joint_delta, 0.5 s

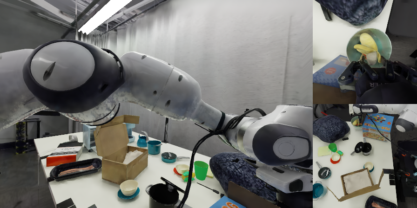R joints -21 55 -24 -63 20 118 127, 634 -463 95, 3 -7 -100, 16 -98 7, 62. Camera 182 -407 444, 72 69 -4, 69 -72 4

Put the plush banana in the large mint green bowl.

R503475494528491447501501
